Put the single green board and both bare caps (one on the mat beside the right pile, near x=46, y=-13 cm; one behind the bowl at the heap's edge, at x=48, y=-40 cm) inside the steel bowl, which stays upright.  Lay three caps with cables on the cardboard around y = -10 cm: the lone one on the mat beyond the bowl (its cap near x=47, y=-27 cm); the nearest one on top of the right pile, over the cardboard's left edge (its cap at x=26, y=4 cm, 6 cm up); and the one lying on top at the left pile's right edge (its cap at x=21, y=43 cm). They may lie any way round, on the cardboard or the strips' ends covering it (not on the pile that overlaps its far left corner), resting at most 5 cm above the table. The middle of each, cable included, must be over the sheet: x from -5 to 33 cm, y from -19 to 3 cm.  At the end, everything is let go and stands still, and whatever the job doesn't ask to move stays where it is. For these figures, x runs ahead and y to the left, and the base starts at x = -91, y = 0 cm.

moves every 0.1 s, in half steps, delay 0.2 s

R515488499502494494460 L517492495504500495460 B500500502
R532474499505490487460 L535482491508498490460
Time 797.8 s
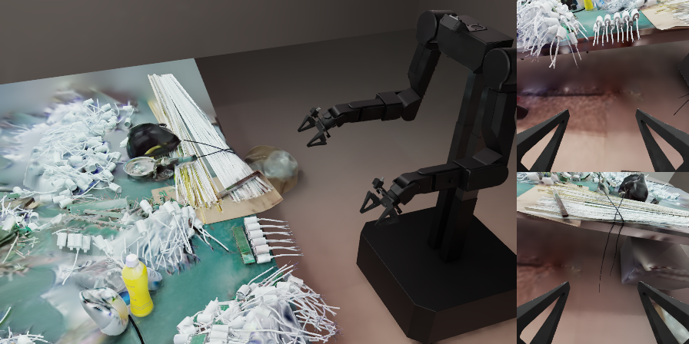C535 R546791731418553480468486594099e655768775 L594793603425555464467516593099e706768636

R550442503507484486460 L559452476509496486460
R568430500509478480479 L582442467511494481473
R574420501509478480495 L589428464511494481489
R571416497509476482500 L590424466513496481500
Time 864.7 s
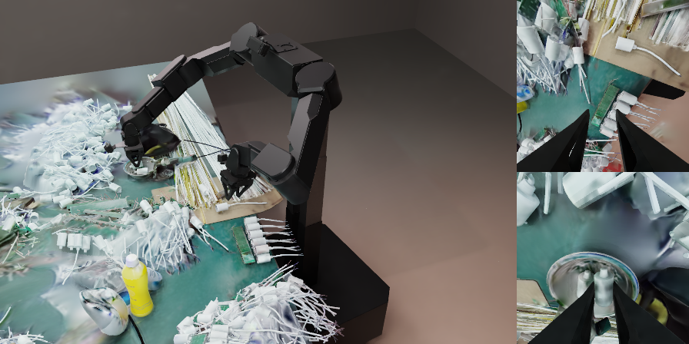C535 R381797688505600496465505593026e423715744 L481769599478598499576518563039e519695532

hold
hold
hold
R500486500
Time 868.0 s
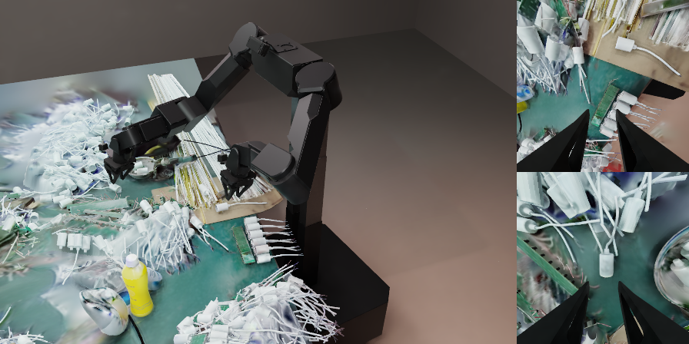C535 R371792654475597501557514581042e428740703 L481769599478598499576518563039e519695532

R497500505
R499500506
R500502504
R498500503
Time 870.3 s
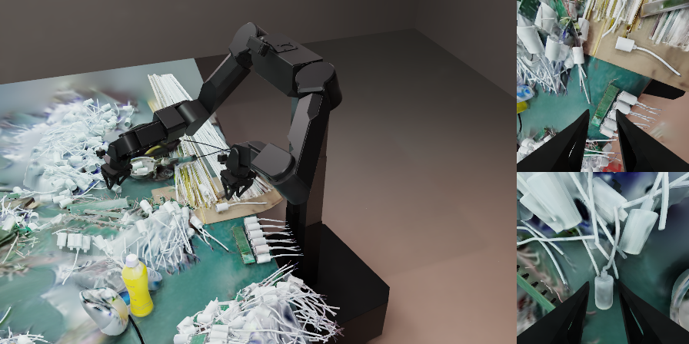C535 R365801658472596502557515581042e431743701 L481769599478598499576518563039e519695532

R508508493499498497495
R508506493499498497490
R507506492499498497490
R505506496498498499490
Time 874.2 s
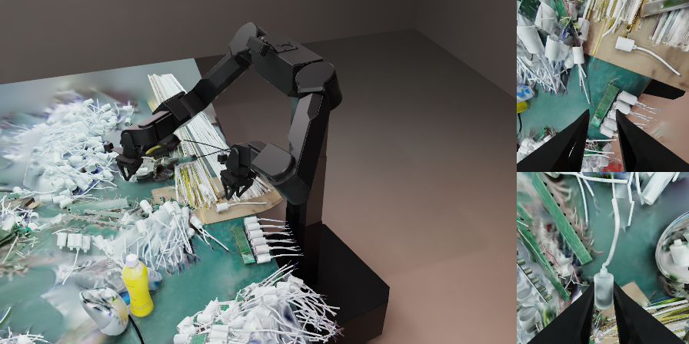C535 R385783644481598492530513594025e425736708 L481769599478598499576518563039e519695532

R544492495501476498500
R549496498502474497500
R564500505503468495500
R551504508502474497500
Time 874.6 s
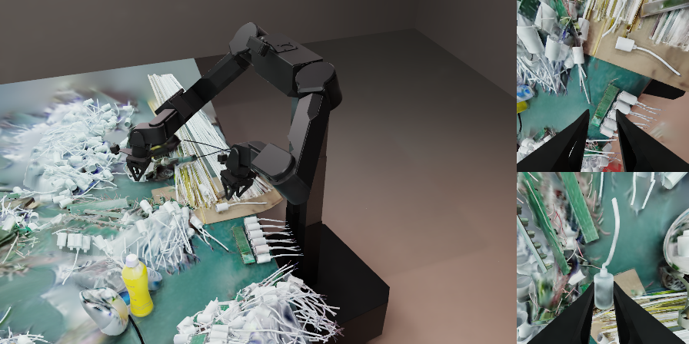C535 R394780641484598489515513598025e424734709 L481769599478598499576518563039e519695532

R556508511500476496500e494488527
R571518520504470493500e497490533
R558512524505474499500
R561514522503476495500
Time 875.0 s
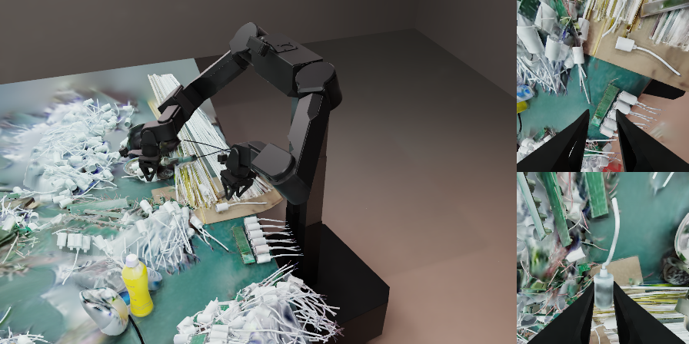C535 R406780640491599486494514599025e423732714 L481769599478598499576518563039e519695532

R577524526502470492500
R568524530504474493500
R568524530504474493500e502496529
R573524526504470493500e501494526
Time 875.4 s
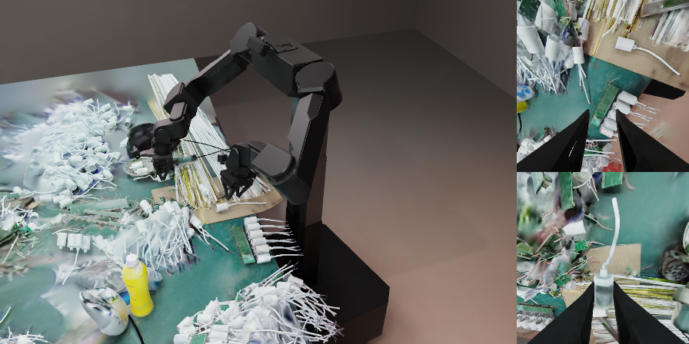C535 R416780642494599484478514596025e423732718 L481769599478598499576518563039e519695532

R563520527505474496500
R543538518502484497500
R530558515504490498500
R523560516506498494500
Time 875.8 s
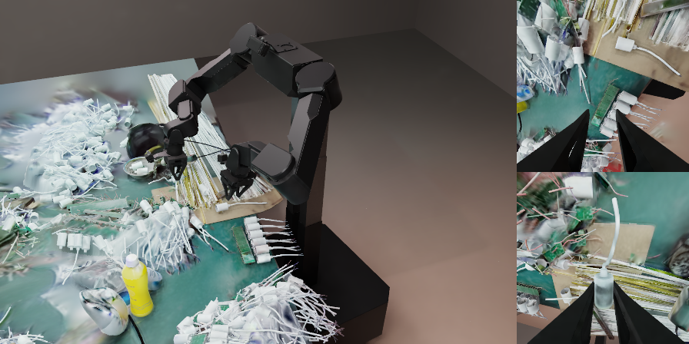C535 R428783644500599484460515590025e424732722 L481769599478598499576518563039e519695532

R512548511506500497500
R507540504
R507536500
R507536504
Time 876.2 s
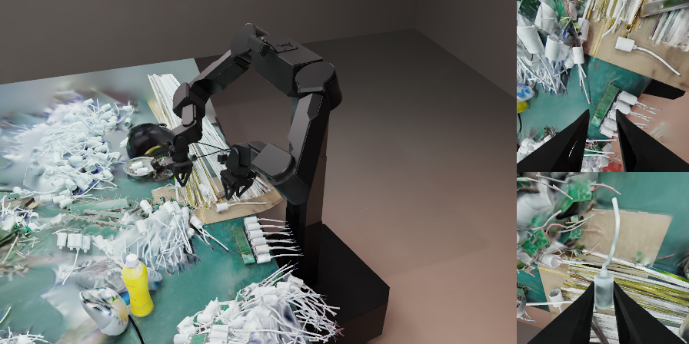C535 R432790646501599484456515589025e427736723 L481769599478598499576518563039e519695532

R509532505
R507528504
R508526502
R505528503
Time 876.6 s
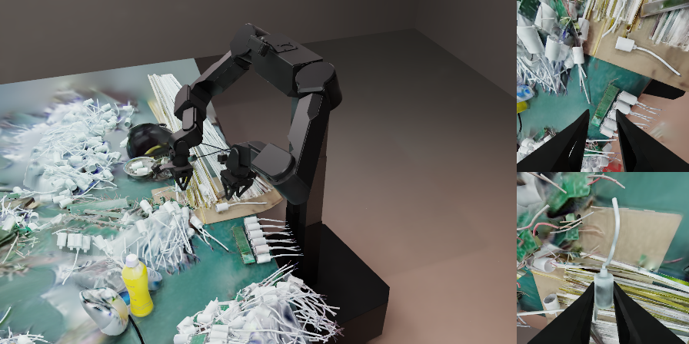C535 R432794645501599485456514589025e429737723 L481769599478598499576518563039e519695532

R505528503
R507522504
R509516505
R507514504
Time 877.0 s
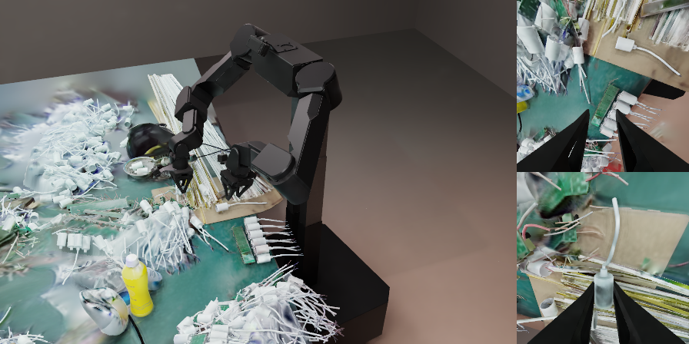C535 R432797645501599485456514589025e430739723 L481769599478598499576518563039e519695532

R506514506
R506514506
R506514506
R507510504
R506506501
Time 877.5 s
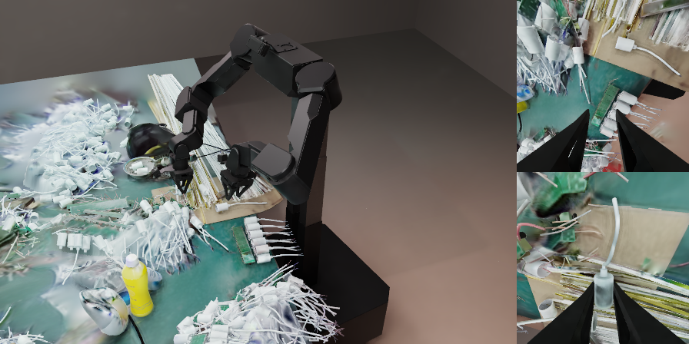C535 R432798645501599485456514589025e430739723 L481769599478598499576518563039e519695532

R504506500
R504506500
R504506500
R503506502
R503506502
R503504502
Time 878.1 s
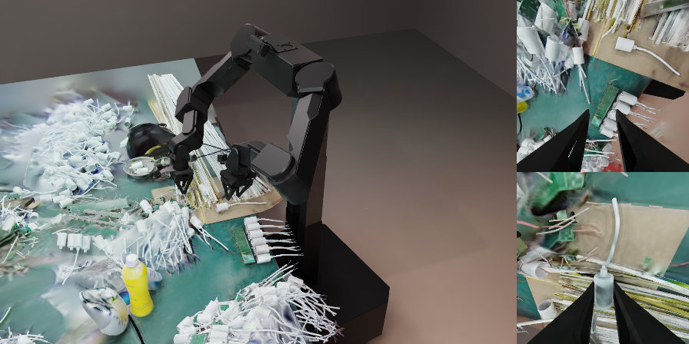C535 R432798645502599485457514589025e430739723 L480769599478598499576518562039e519695532

R502504504
R502504504
R502504504
R502504504500500500516
R502504504500500500516
R500498500500500500510
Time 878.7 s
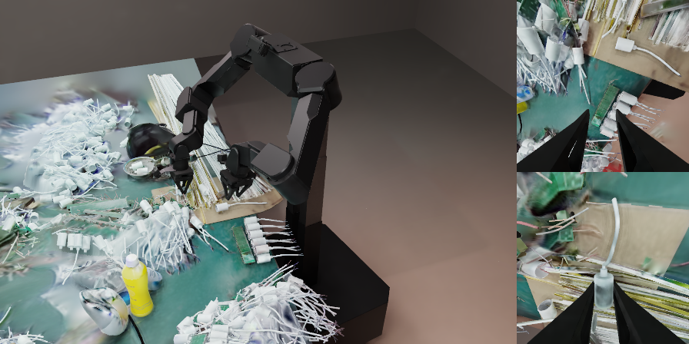C535 R432798645502599485457514589025e430740723 L480769599478598499576518562039e519695532

R491490495
R493492496
R493492496
R494482499
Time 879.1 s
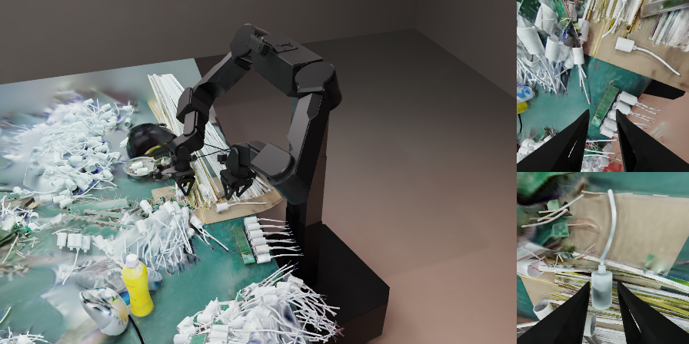C535 R433799646503599486457514589039e431740723 L480769599478598499576518562039e519695532

R496470502
R495440504
R496418511
R491398499495496504500
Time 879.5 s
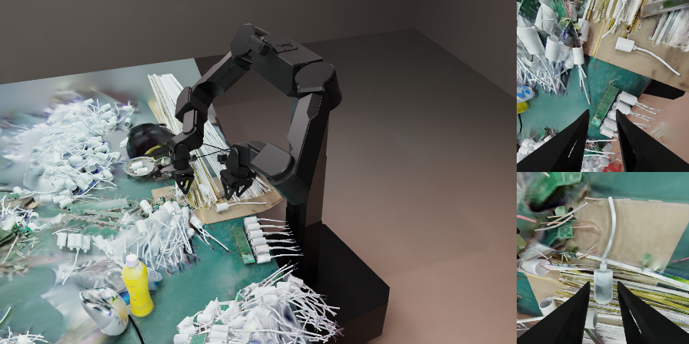C535 R433796646504599487458514590039e429738722 L480769599478598499576518562039e519695532

R497392489495496504500
R499432490495496504500
R500474496497496505500
R504504509
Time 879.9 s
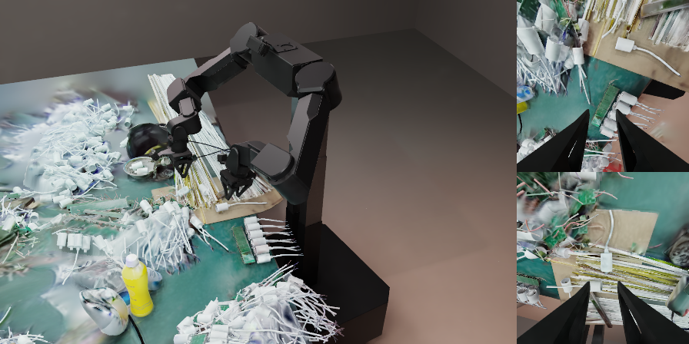C535 R432778645503599486458514590039e422729721 L480769599478598499576518562039e518695532

R503502506
R501500505
R501500505
R500500504
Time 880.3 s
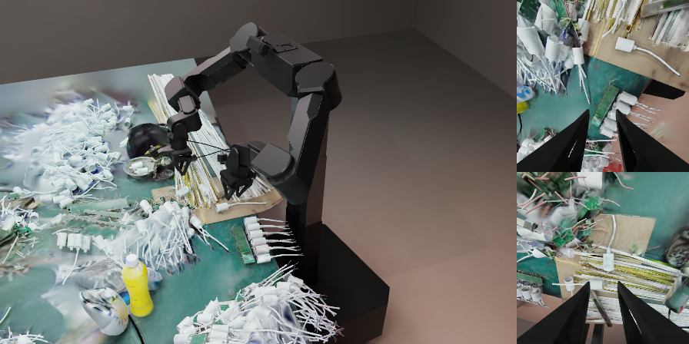C535 R432776645502599486457514589039e420727720 L480769599478598499576518562039e519695532

R500502504
hold
R501502503
hold
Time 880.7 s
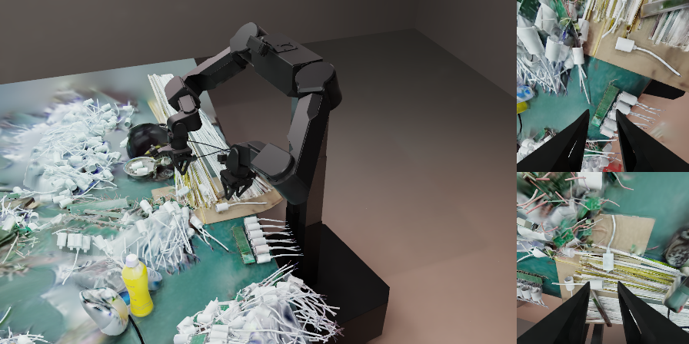C535 R432776645502599485457514589039e420727720 L480769599478598499576518562039e519695532

hold
hold
hold
hold
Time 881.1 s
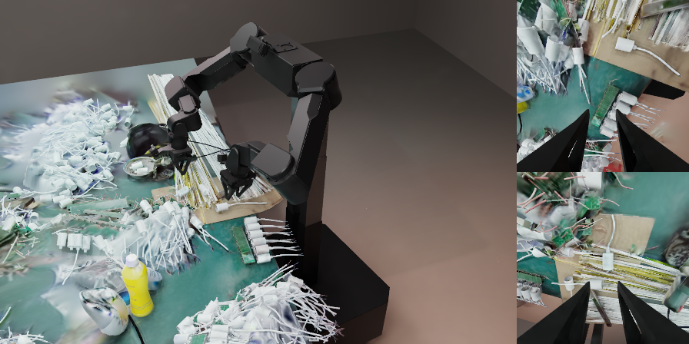C535 R432776646502599486457514589039e421727720 L480769599478598499576518562039e519695532

hold
hold
hold
hold
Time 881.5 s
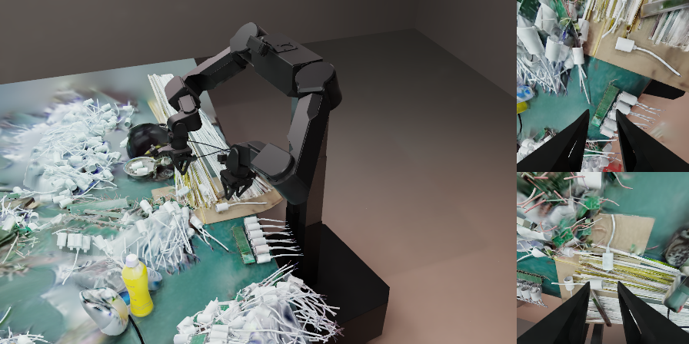C535 R432776646502599486457514589039e421727720 L480769599478598499576518562039e519695532

hold
hold
hold
hold
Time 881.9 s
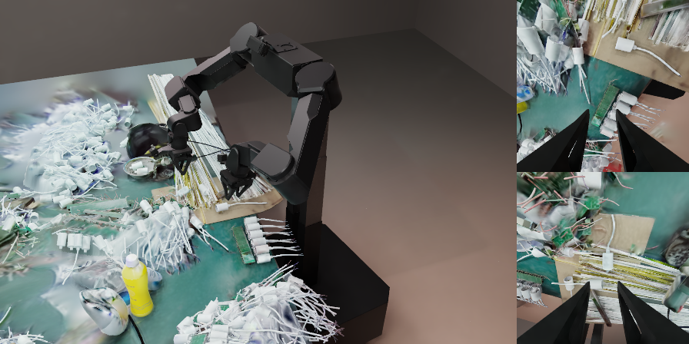C535 R432776646502599486457514589039e421727720 L480769599478598499576518562039e519695532

done
